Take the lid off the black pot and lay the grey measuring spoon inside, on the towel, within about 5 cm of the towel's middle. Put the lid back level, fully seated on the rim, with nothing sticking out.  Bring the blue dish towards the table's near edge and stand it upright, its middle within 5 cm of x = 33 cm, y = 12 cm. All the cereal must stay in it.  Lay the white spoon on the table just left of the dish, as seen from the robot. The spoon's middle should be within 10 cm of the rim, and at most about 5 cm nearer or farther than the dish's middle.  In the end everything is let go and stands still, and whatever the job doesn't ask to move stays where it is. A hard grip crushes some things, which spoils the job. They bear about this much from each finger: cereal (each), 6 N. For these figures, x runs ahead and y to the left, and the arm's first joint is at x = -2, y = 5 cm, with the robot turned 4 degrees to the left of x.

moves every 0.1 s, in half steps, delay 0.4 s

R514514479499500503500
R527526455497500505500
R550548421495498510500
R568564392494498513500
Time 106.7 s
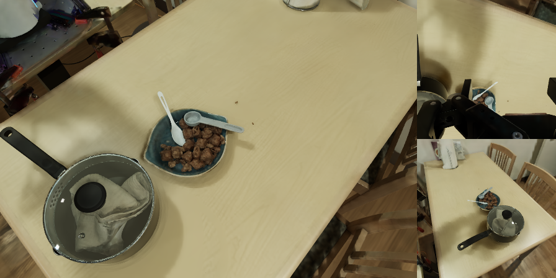C563 R405563353529594518540471587088e320486441

R578574371493496517500
R583580359494496519500
R584582353494496521500
R586582350494496521500
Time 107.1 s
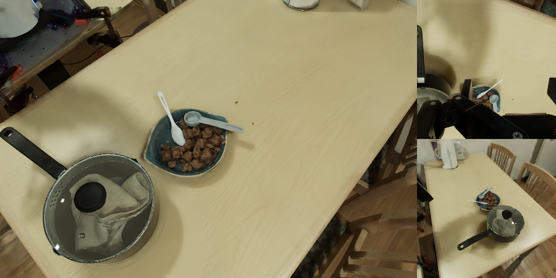C563 R409567348528595515541474588088e324482435

R585582348494496519500
R587584348492496520500
R584584346492496520500
R586584346490496520500
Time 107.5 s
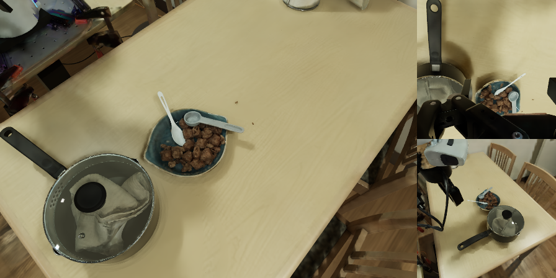C563 R420578331521597511542481589088e342471416

R586586346488496521500
R587588348486494521500
R586590356489494518500
R586592365492496513500
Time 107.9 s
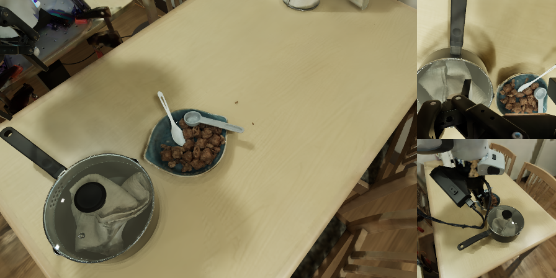C563 R432589312512599508543487590088e369470399

R568582392494496508500
R549570417
R529542446
R518516465
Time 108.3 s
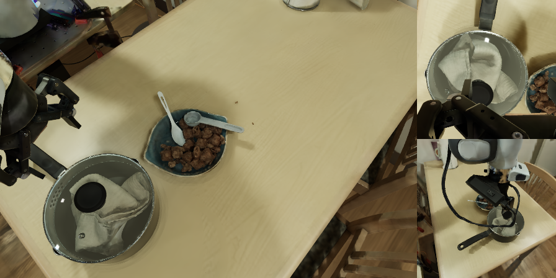C563 R443602293502600502542497591088e393480387

R514498479
R513490487502500493500
R510490492502500493500
R509492495503498495500
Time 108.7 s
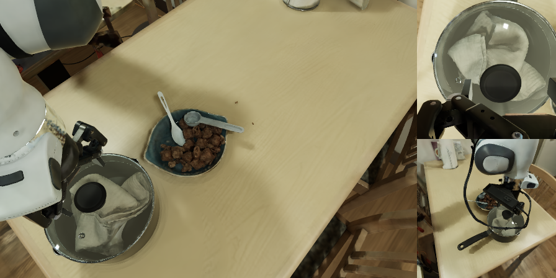C563 R449613283497600500541501591088e406490379

R505494496
R504496501
hold
hold
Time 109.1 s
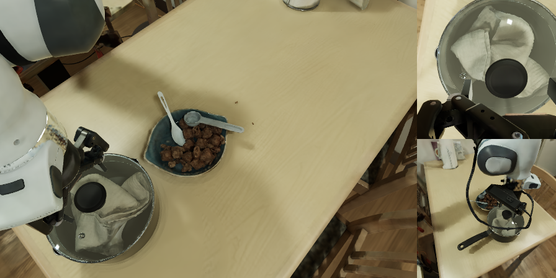C563 R450613281498600500542501591088e407492378

hold
hold
hold
hold
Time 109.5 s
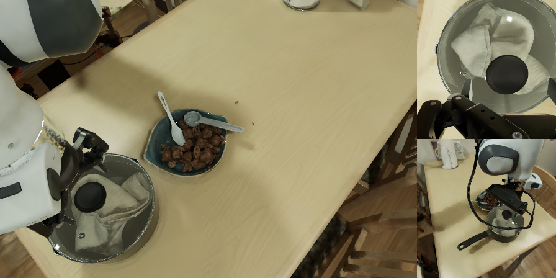C563 R451612280500600500541500591088e406492377

R496512501500502500489
R492526502500502500489
R492538502500502500491
R494546500
R495540497
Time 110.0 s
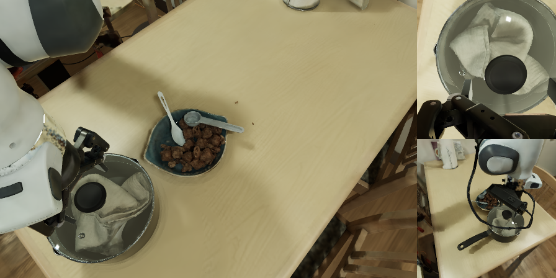C563 R451612281500600501541499591087e406492377

R498534494
R499522492
R501512491
R501508491
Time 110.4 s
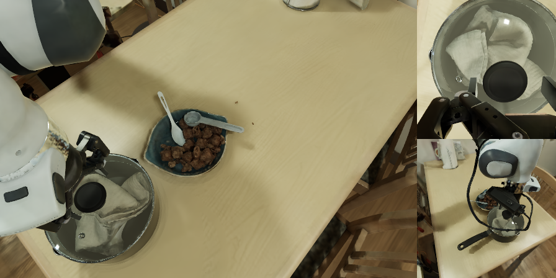C563 R450616282499600503542498591076e407493376

R501506491
R501506491
R501506491
R500506494496500499460
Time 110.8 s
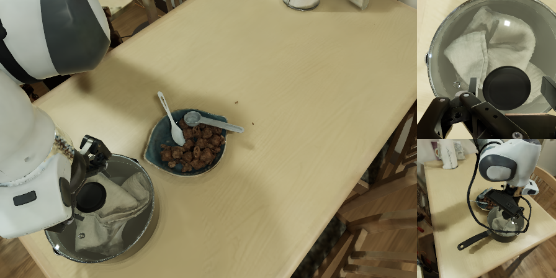C563 R450619282499600503542498591076e408494375

R497506499497500499460
R498504501498500501460
R497502503500500500460
R497478505500500500460
R494458508500500500460
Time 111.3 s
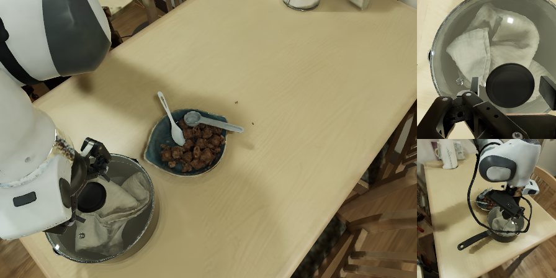C563 R450619281500600501542499591067e408494375

R494414513500500500460
R492370520
R477370573
R463386626
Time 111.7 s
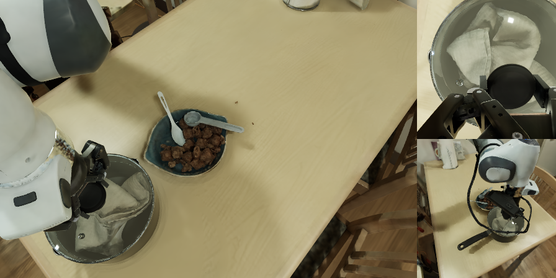C563 R450619281500600501542499591055e408494375

R451426674
R444456701
R441474706
R440480705
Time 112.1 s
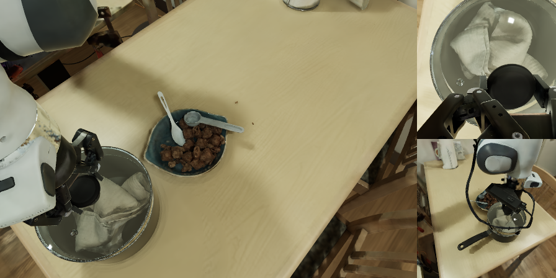C563 R450609283501600500541500591055e403489379

R441478700
R442476696
R449506679498502494490
R457536664498502492490
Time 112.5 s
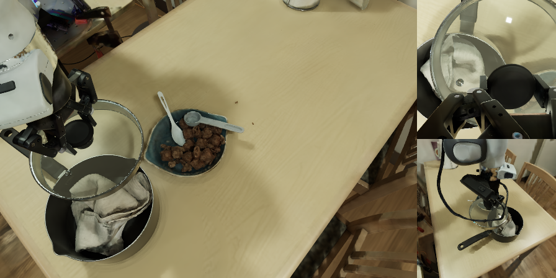C563 R445605308498600501541500591055e390477392

R469582611498502494490
R481618565
R494614525
R500602500
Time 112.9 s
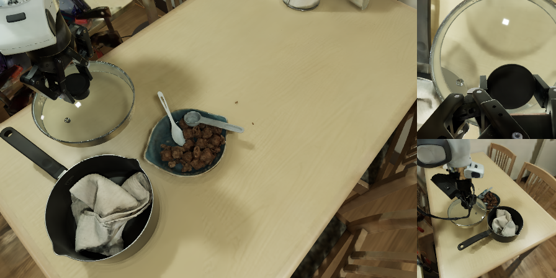C563 R437608335498600502541499591055e375470400

R506578487
R512556486
R516540484
R518530484
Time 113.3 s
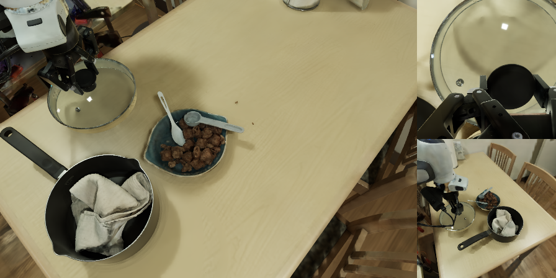C563 R433623348501600502541498591055e378471400

R516518484
R513506483
R512498486
R508498487
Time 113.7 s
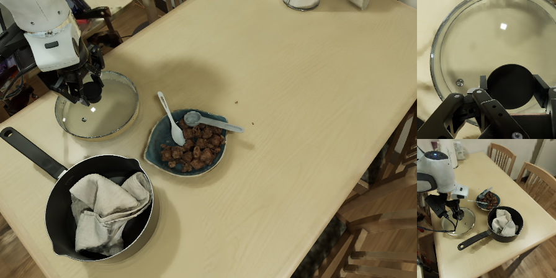C563 R432634348499600501541499591055e391475398

R509498489
R509498489
R508498491
R506498494
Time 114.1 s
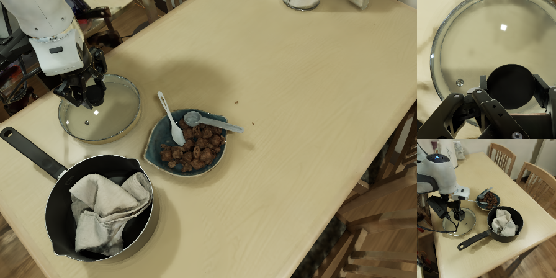C563 R433635348499600501541500591055e393476397

R503498497
hold
hold
R499498504
R499498504
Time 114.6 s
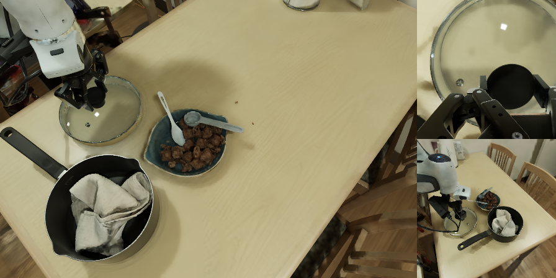C563 R434635346500600500541500591055e394477396

R499498504
R499498504
hold
hold
hold
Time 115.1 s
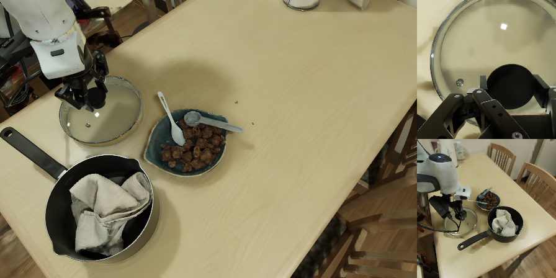C563 R434635346500600500541500591055e394477396

R499498503500500500525
R499498503500500500525
R516476499500500500525
R534454495500500500517
R580448482
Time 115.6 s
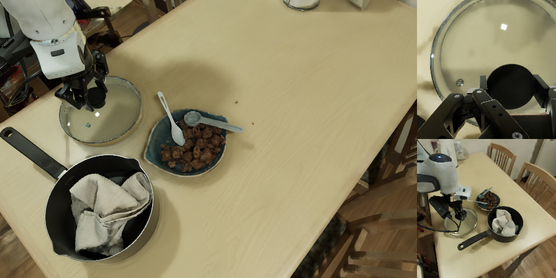C563 R434635346500600501541500591055e394477396

R619452472498498501492
R646472465496498501486
R657494459497496505488
R662514456496496508490
